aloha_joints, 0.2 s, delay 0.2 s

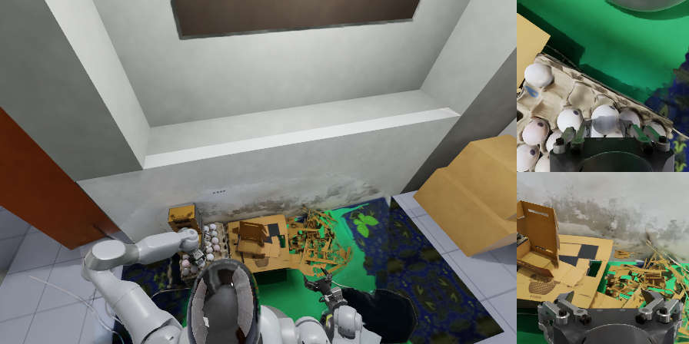R joints -110 77 74 137 15 -35 -42, 307 -338 394, 80 20 -57, 27 -96 3, 97. L joints 131 41 -67 -103 -3 0 51, 408 267 277, 0 0 -100, -67 75 0, 39. Camera -56 -60 1543, 68 -1 -74, -3 -100 0
[2.293, 0.714, -1.178, -1.790, -0.058, 0.006, 0.892, 0.40, -1.914, 1.350, 1.289, 2.391, 0.265, -0.610, -0.732, 1.00]

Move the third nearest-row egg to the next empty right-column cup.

[2.319, 0.800, -1.226, -1.749, -0.119, 0.033, 0.908, 0.29, -1.914, 1.350, 1.289, 2.391, 0.265, -0.610, -0.732, 1.00]
